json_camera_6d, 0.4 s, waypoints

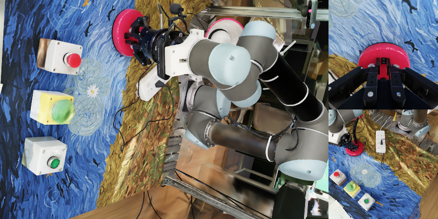R -99 -208 804, -61 -33 72, -6 -89 -46, 14. Camera 623, 79 24 -56
{"arm": {"position": [-0.099, -0.208, 0.804], "rotation": [-0.790, 0.324, -0.520, -0.060, -0.885, -0.461], "gripper": 0.014}}

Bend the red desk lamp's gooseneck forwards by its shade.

{"arm": {"position": [0.033, -0.171, 0.717], "rotation": [-0.698, 0.315, -0.644, -0.019, -0.906, -0.422], "gripper": 0.080}}
